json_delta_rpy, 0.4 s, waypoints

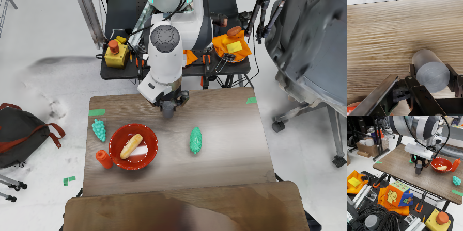R 511 -6 58, -1 0 -100, 1 100 0, 43. Camera 949 9 862, -45 0 -89, 1 100 0

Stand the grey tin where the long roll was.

{"arm": {"position": {"x": -3.0, "y": 0.7, "z": 4.0}, "rotation": {"roll": 0.2, "pitch": -0.1, "yaw": 0.3}, "grip": 0.04}}
